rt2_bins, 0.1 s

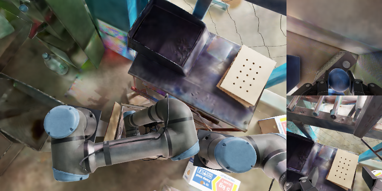R 367 -372 1042, 48 0 -88, 0 -100 0, 88. L 45 -51 157, 24 -6 -97, 32 -94 13, 38. Camera 3 14 1527, 20 4 -98, 19 -98 0

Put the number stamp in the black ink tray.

0 128 128 128 128 128 128 0 128 128 130 128 128 128 254
